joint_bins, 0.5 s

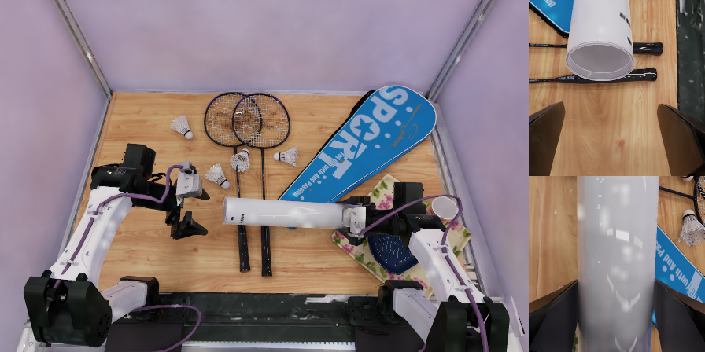R joints -1 57 28 -32 -59 -89, 218 -186 118, 28 84 -46, 88 -4 48, 64. L joints -5 66 55 -67 61 74, 188 156 199, 3 -88 -47, -100 -5 4, 87. Camera -162 14 982, 50 0 -86, 1 -100 1

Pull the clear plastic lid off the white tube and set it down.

128 128 128 128 129 128 126 102 124 117 174 115 82 254
